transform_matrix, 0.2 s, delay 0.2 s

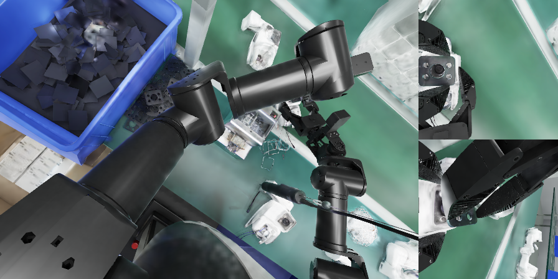R 605 -37 81, 58 67 -47, 76 -65 0, 77. L 606 -46 144, 38 -35 -86, -67 -74 1, 49. Camera 162 200 752, 18 -11 -98, 57 -80 20
right matrix: 0.303 0.758 0.578 0.605 0.356 -0.653 0.669 -0.037 0.884 0.003 -0.467 0.081; gripper: 0.077
left matrix: 0.639 -0.668 0.381 0.606 -0.569 -0.744 -0.350 -0.046 0.517 0.007 -0.856 0.144; gripper: 0.049

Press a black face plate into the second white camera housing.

right matrix: 0.307 0.756 0.579 0.605 0.359 -0.655 0.665 -0.038 0.881 0.004 -0.472 0.079; gripper: 0.036
left matrix: 0.642 -0.666 0.380 0.611 -0.572 -0.746 -0.342 -0.047 0.511 0.002 -0.859 0.133; gripper: 0.043
